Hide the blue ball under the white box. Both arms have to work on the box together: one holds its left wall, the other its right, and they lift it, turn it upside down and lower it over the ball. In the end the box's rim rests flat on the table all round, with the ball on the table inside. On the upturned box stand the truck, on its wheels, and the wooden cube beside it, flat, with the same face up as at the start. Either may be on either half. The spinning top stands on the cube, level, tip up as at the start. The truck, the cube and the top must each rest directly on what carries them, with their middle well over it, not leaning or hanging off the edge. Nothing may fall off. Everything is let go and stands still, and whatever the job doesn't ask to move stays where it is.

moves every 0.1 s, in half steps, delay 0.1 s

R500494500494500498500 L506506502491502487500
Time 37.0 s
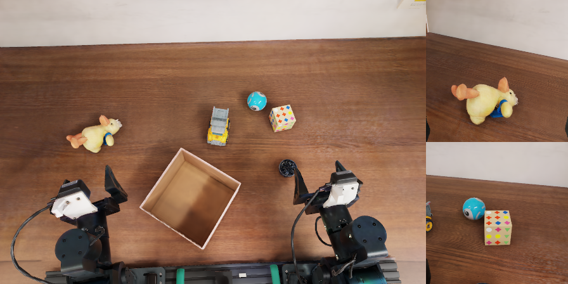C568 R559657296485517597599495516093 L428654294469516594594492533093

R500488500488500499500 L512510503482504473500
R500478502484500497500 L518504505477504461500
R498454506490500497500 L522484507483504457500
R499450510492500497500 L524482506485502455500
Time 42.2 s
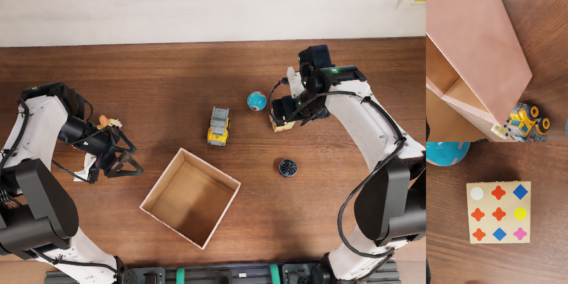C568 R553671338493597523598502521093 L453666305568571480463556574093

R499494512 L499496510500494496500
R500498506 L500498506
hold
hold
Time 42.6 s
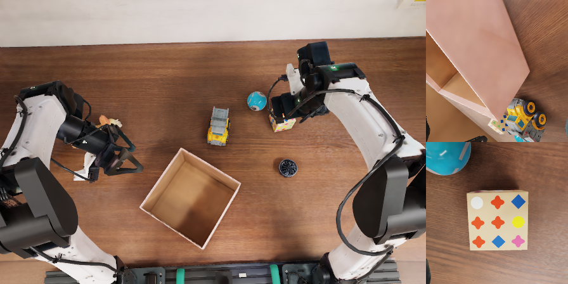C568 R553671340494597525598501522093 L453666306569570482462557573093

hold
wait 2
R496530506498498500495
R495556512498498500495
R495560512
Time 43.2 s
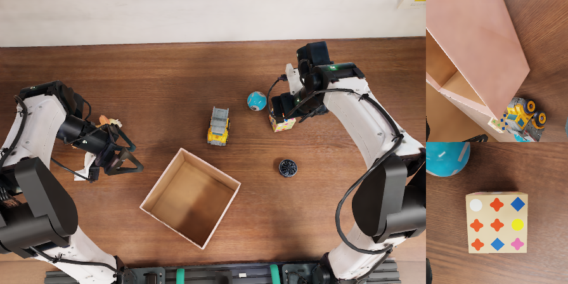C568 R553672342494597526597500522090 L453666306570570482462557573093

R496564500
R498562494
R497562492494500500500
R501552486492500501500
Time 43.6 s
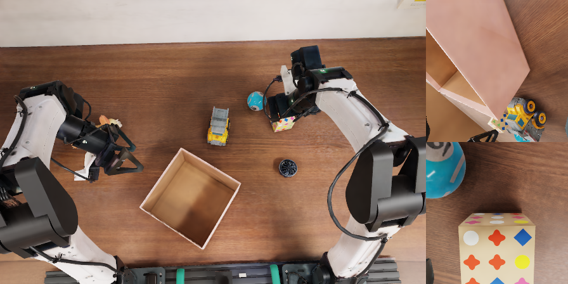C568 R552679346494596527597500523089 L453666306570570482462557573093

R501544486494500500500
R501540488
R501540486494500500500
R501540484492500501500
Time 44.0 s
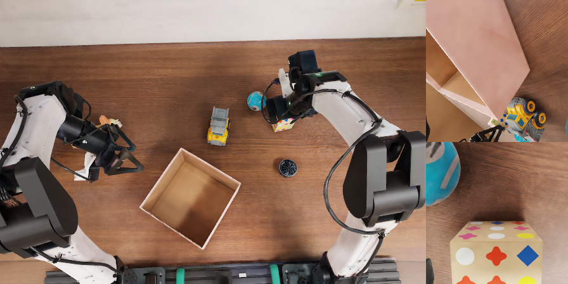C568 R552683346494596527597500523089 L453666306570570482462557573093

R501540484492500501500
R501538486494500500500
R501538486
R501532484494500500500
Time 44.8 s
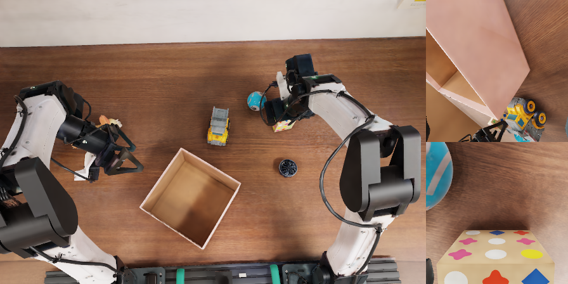C568 R551688347494596527597500523089 L453666306570570482462557573093

R501522482494502500500
R501516484
R501508492
R500502496
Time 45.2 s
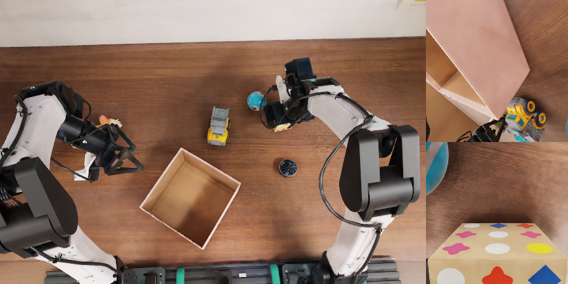C568 R552690345494597524597500523089 L453666306570570482462557573093

hold
hold
hold
hold
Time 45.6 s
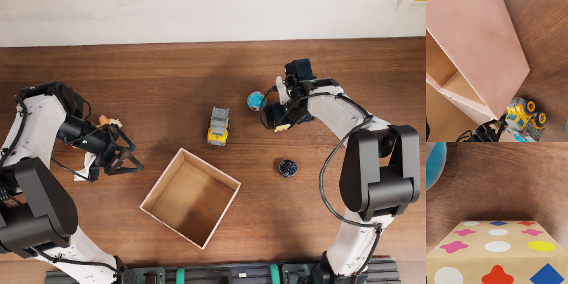C568 R552691345494597524597500523089 L453666306570570482462557573093

hold
R500498502500500500460
R500498502500498500460
R500498502500498500460
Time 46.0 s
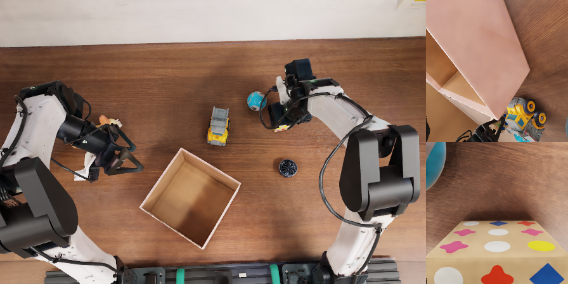C568 R552691345494597524597500522068 L453666306570570482462557573093

R500498502500498500460
R500498502500500500460
R500498502500500500460
R490470495500506500490
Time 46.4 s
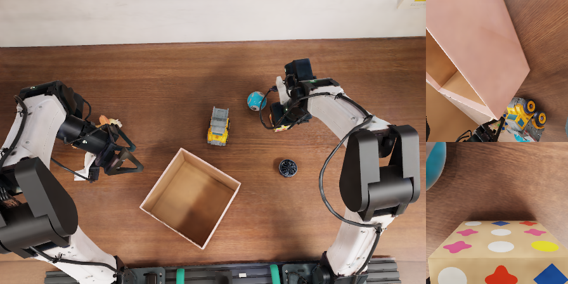C568 R552691345494597524597500522055 L453666306570570482462557573093

R481440487498512500490
R462436474498526502490
R448436475504538502490
R446444471508548501490
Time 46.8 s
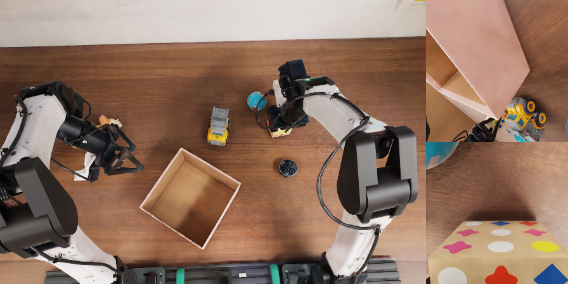C568 R548689339496599516598501517055 L453666306570570482462557573093

R452454463506554500490
R461468452506558498490
R466476446504560496490
R470476444506562496490
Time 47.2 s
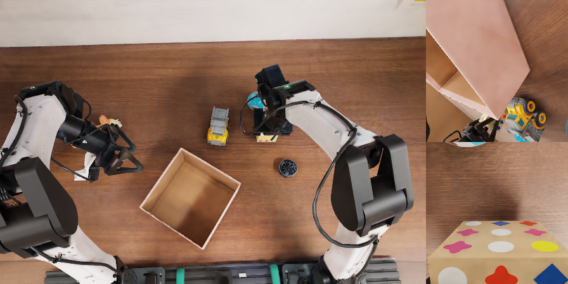C568 R537686332500599516600500496055 L453666306570570482462557573093

R475474448510562495490
R479472447512562495490
R481472447514562495490
R485478449516560495490
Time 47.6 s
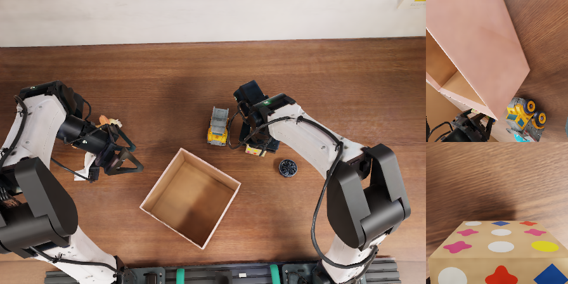C568 R531686324506599515597498474055 L453666306570570482462557573093

R489482455516554495490
R498484466516546495490
R505490482514536497490
R509496491514526497490
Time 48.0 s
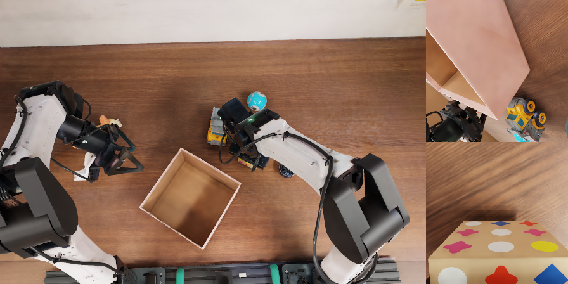C568 R526687314513598516587497451055 L453666306570570482462557573093

R510498495512520497490
R506496500512514497490
R504496500512510497490
R506500500510510497490
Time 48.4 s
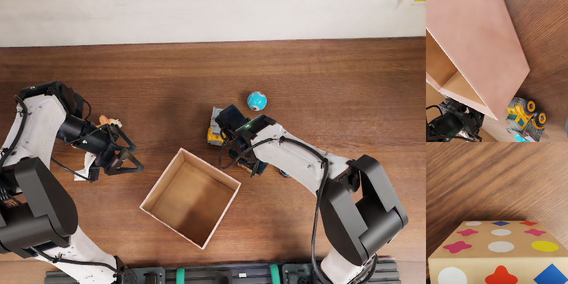C568 R526689312515598516583497444055 L453666306570570482462557573093

R506502500510508497490
R506500500508508497490
R508496501508506495490
R508496501506504498490
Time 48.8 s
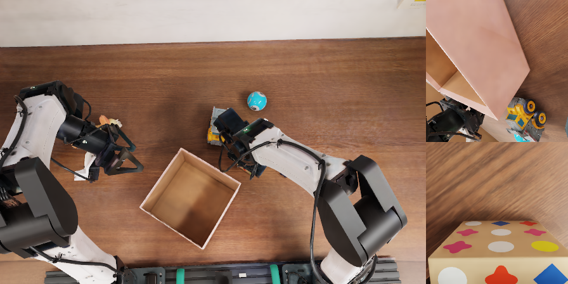C568 R526690311515597518581498441055 L453666306570570482462557573093

R508496501506504498490
R510496499506502498490
R510496499504502496490
R510496499
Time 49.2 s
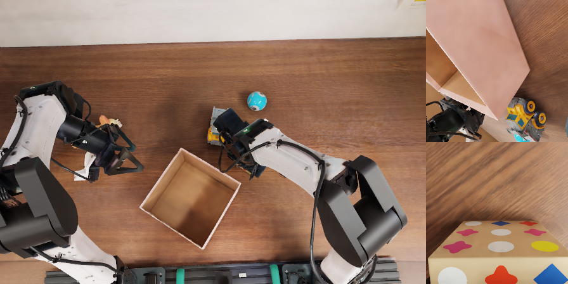C568 R525691311515597518580499441055 L453666306570570482462557573093

R508496499
R508496499
R508496499
R506496500
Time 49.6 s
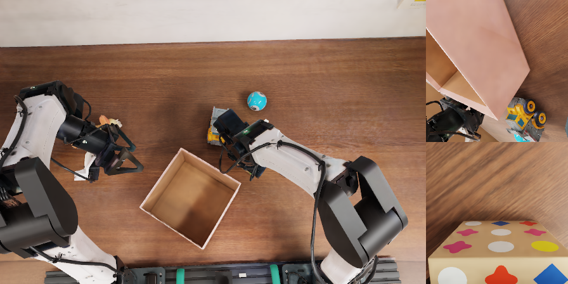C568 R526691311516597519580498440055 L453666306570570482462557573093

R504496502
hold
hold
R498496502
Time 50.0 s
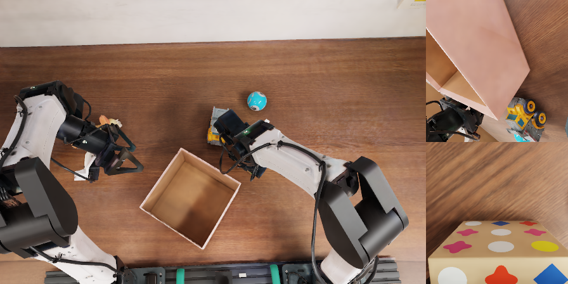C568 R527690311517596520580498440055 L453666306570570482462557573093

R498498502
R496498502
hold
R496498500
R496498502
R496498502
R496498500500500502533
R498498500500500502533
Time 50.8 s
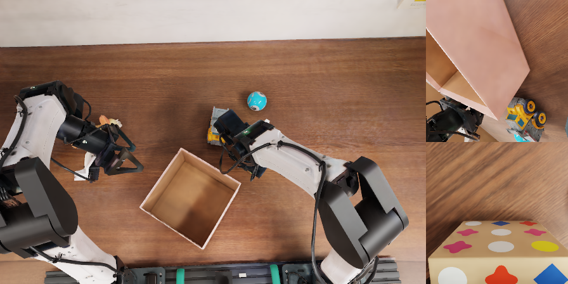C568 R527690311518596520580498440058 L453666306570570482462557573093

R498498500500500502526
hold
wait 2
R496462498
R494424496
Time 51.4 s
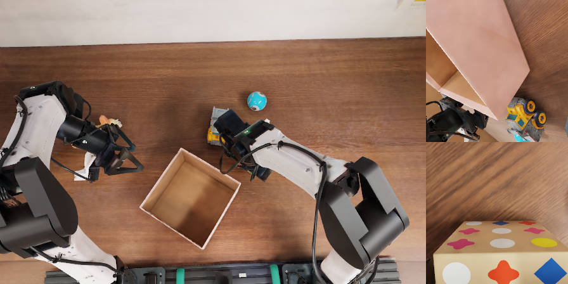C568 R527690311518596519580497440087 L453666306570570482462557573093

R483394489503502516500
R473386486506506528500
R471416460498510538500
R471448448495512544500
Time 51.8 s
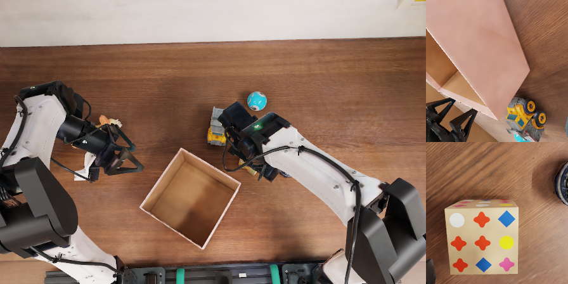C568 R528674307513597519579501439087 L453666306570570482462557573093

R472476434487512547500
R479494419481512545500
R475498417479510547500
R475496417477510550500
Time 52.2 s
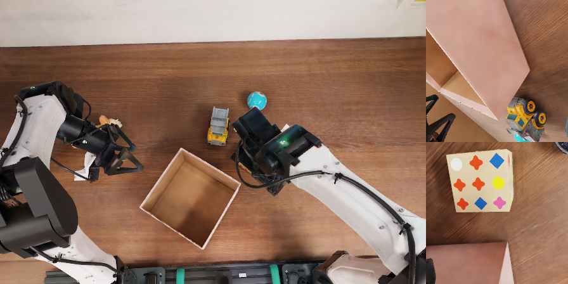C568 R525668297491598516574517435087 L453666306570570482462557573093

R473494418477510550500
R471494418477510550500
R470494416475508550500
R472494414473506550500
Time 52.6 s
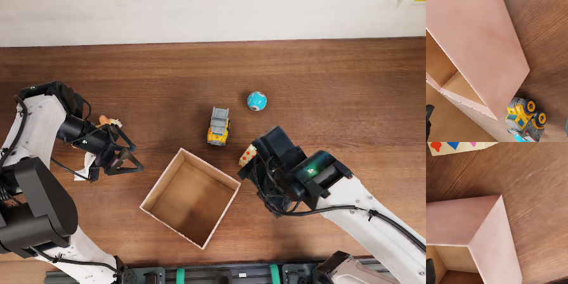C568 R523666284469594510566529431087 L453666306570570482462557573093

R478498441478504535500
R480498445478502531500
R481500449478502529500
R485500447480502529500
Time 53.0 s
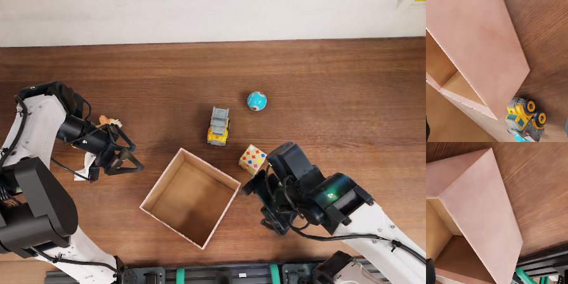C568 R521664274452587504559536427087 L453666306570570482462557573093

R486498463483502523500
R488500469483500519500
R488502471485500517500
R490504471485500517500
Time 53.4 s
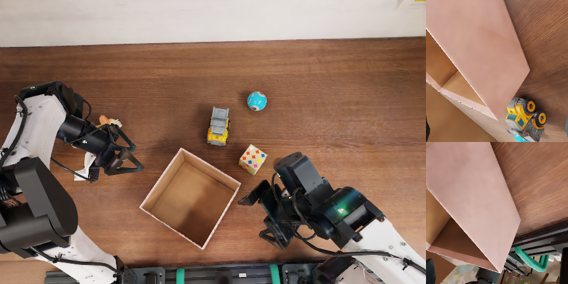C568 R520664269443582500555538425087 L453666306570570482462557573093

R490502475487500517500
R490504477487500515500
R490504477487500513500
R492502476487498513500
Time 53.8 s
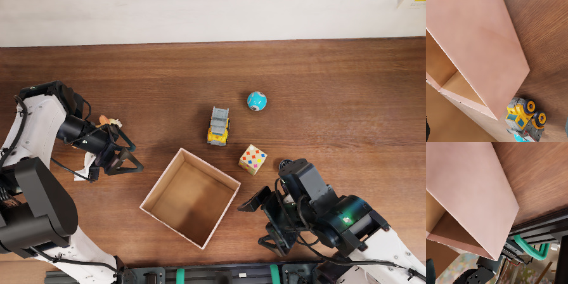C568 R520663265437577497552540424087 L453666306570570482462557573093

R493502480489498511500
R493504486491498509500
R495506492490500507500
R496506494492500505500
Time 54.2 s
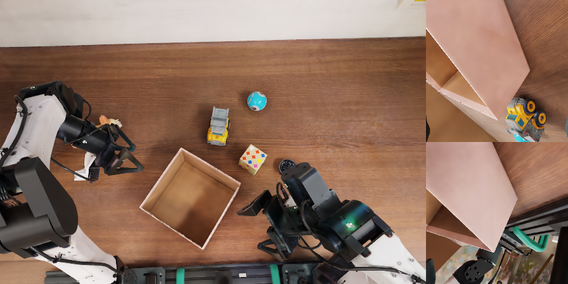C568 R519663263434575495550540424087 L453666306570570482462557573093

R496506496492500503500
R496506496492500503500
R496506496494500502500
R498506498
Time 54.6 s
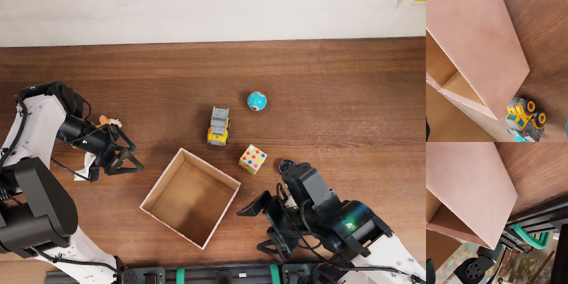C568 R519663262432573494550540423087 L453666306570570482462557573093

R500504498
hold
hold
hold
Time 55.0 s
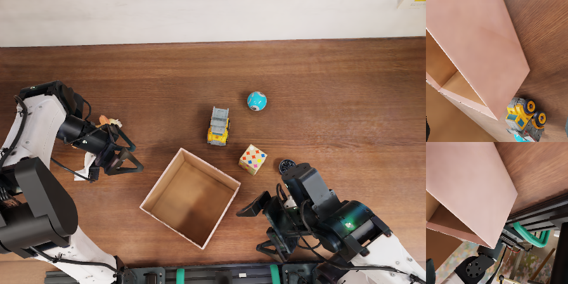C568 R519663262432573494549540423087 L453666306570570482462557573093

R489522511500500498460 L508524497498500500460
R479542519500500498460 L518546495498500500460
R475558518496500496460 L527564484496500500460
R477564512496500496460 L534568476492498499460
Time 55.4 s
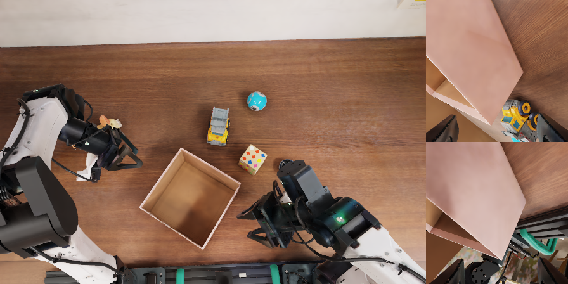C568 R517666265431572495548541423047 L452669307569571484461554574054

R476562508498500496465 L540566471490498499460
R480562505498500494486 L542562469490496497477
R484562503498502494500 L538552471492496497495
R486560503497502492500 L536542474492496497500
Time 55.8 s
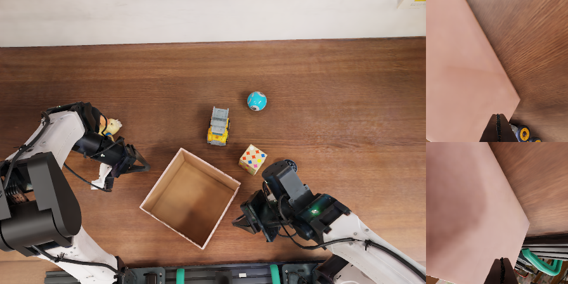C568 R511677268430571493548540422000 L457682304568572483461554575000

R490550499497502492500 L533532478492496495500
R492542501499502492500 L531524480492496495500
R492534501 L527522482494496494500
R494532502 L527520482494496494500
